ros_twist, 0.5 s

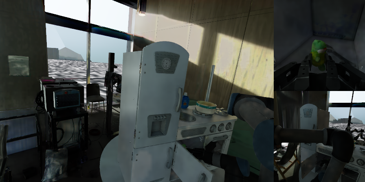R 528 -236 246, 96 9 -28, 10 -100 0, 26. Camera 143 510 780, 78 -59 -21, -59 -80 8

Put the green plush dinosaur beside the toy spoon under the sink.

twist: {linear: {x: 0.052, y: 0.006, z: -0.013}, angular: {x: 0.00, y: 0.00, z: 0.00}}
gripper: {position: 0.008}
